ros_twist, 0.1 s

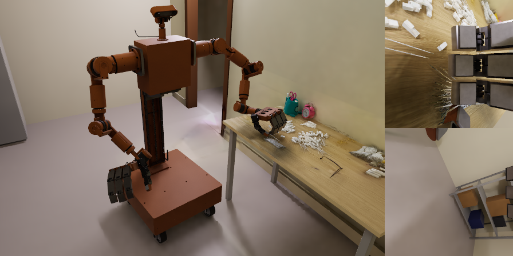R 505 -447 17, 58 15 -80, -16 98 6, 114, tips -129 -30 147, -226 -162 111, -205 -196 107, -176 -221 95. L 526 479 37, 19 9 -98, 76 61 21, 4, tips -136 70 117, -104 76 109, -79 99 109, -56 123 98. Base. Camera 1587 -909 987, -71 52 -47, 58 81 0

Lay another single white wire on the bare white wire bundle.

right_twist: {linear: {x: 0.000, y: 0.000, z: 0.000}, angular: {x: 0.00, y: 0.00, z: 0.00}}
right_gripper: {position: 0.114}
right_thumb: {thumb_x: 0.000, thumb_y: 0.000, thumb_z: 0.000}
right_index: {index_x: 0.000, index_y: 0.000, index_z: 0.000}
right_middle: {middle_x: 0.000, middle_y: 0.000, middle_z: 0.000}
right_ring: {ring_x: 0.000, ring_y: 0.000, ring_z: 0.000}
left_twist: {linear: {x: 0.001, y: 0.002, z: -0.030}, angular: {x: 0.00, y: 0.00, z: 0.00}}
left_gripper: {position: 0.003}
left_thumb: {thumb_x: 0.000, thumb_y: 0.000, thumb_z: 0.000}
left_index: {index_x: 0.000, index_y: 0.000, index_z: 0.000}
left_middle: {middle_x: 0.000, middle_y: 0.000, middle_z: 0.000}
left_ring: {ring_x: 0.000, ring_y: 0.000, ring_z: 0.000}
cmd_vel: {linear: {x: 0.000, y: 0.000}, angular: {z: 0.00}}
